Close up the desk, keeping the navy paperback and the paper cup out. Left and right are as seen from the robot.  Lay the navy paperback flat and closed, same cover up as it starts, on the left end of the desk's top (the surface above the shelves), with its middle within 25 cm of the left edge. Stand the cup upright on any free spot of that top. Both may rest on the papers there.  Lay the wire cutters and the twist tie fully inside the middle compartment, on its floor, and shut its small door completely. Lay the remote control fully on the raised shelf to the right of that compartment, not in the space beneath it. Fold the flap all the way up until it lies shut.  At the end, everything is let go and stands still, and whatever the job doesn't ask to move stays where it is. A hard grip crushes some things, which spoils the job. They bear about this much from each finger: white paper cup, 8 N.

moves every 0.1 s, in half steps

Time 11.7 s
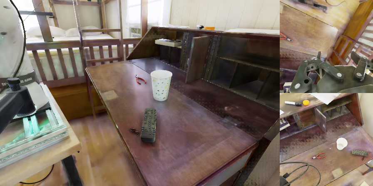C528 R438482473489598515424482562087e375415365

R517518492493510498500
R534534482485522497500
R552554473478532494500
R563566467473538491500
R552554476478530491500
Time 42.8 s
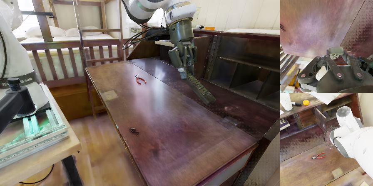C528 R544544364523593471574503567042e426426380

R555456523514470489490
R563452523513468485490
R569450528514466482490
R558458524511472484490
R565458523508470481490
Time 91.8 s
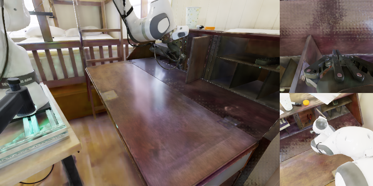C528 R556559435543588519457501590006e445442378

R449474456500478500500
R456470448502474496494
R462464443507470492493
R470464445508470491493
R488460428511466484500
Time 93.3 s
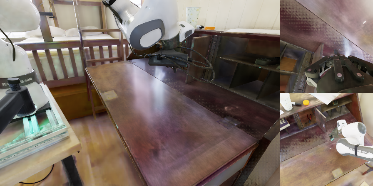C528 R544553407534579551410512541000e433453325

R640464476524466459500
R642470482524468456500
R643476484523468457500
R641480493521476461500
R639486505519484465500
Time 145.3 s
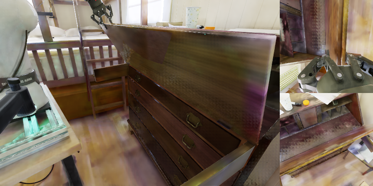C528 R454510484546588509421546460042e396415368

R615438548492500513500
R622440551491500514500
R603452542492500509500
R608456546491500512500
R612458548491500514500
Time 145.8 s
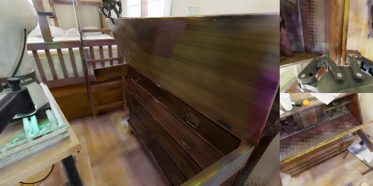C528 R465504490529595508415530457042e397415378

R600464542492500509500
R604466544490500507500
R600470542490500507500
R594474541492500509500
R589476538492502503500
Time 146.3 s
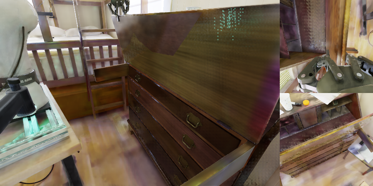C528 R473501494517598505412517455042e397417390

R582478535494502502485
R575482533494500502485
R570486532496500501489
R567490532496500501500
R561492531496500501500
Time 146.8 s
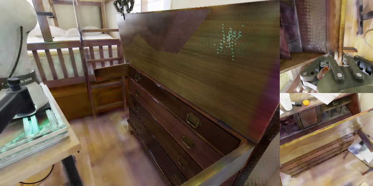C528 R479499496511599503411511455027e397419399

R560492532496500501500
R556494530
R550494530
R542496526
R535498523
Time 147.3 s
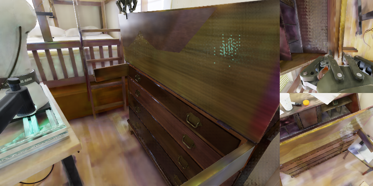C528 R483498497509600502411509455028e398422404

R531498521
R530498523
R529498521
R522500519
R512502513
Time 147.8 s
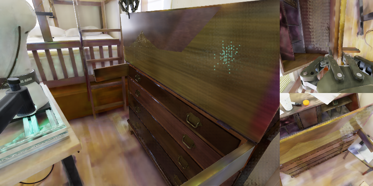C528 R487498499511599501411510455028e399423408

R502502509
R494502505
R490500503
R490500500
R490498500
R490498500
R491498502
R491498502
R493498500
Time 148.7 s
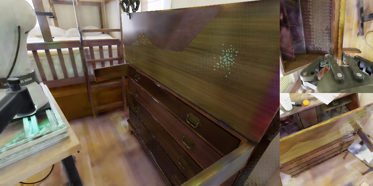C528 R487498500511599501411510455028e399424410

R493498500
R493498500
R508498507501500504500
R524498515503500508500
R541498521503500508500
R561500527502500506500
R575506533501498504500
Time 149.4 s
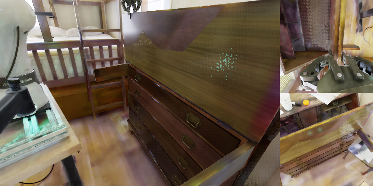C528 R489498502505600505411507456028e402426412

R581510537498498504500
R575520533498498504500
R569530531
R553540523497498502512
R538544517498498504512
